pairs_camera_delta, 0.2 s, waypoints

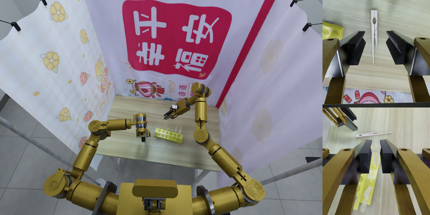R 36 67 1269, -61 42 67, 3 -83 55, 13. L -137 221 1354, -6 24 97, -99 8 -8, 33. Camera 1358, 2 -55 -83

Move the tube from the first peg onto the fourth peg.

R: position x=+42 y=+12 z=-4 rotation rx=-0.1 ry=+1.1 rz=+1.6 grip=-13 | L: position x=+0 y=+0 z=+0 grip=+2
